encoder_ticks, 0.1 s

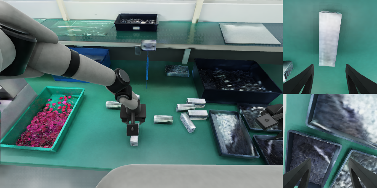R joints -11 118 -30 -125 -2 -8 -47, 338 -420 140, -1 0 -100, 97 25 -1, 55. L joints -81 29 -107 -86 -33 -26 -39, 409 98 79, 1 0 -100, -2 100 0, 48. Torso joints 608. Base. Camera 65 61 614, 70 1 -72, 1 -100 0
1927,3387,1702,621,2024,1952,1518,55,1130,2375,835,1072,1676,1757,1606,48,608,0,0,2048

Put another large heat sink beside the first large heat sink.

1927,3387,1702,621,2024,1952,1518,56,1141,2364,885,1161,1755,1756,1555,55,608,0,0,2048
